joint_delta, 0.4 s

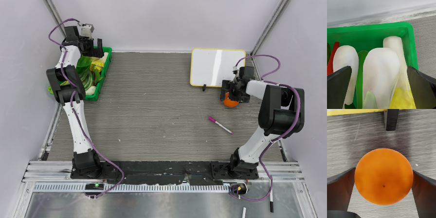R joints -8 101 56 -16 0 0, 370 -356 30, 48 -6 -87, -13 -99 0, 88. L joints 13 145 130 -24 20 15, 645 405 99, 78 -18 -59, -21 -98 2, 89. Camera -155 20 836, 50 -1 -87, 0 -100 1

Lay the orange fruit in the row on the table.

R500500500500500500497 L500500500503499498497
